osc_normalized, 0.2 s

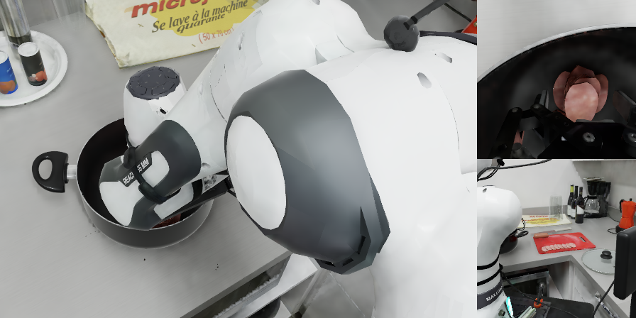R 477 226 22, 0 -1 -100, -43 90 -1, 87. Camera 9 199 857, 57 -12 -81, -6 -99 10

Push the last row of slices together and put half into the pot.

[0.000, 0.000, -0.003, 0.000, 0.000, 0.000, -1.00]
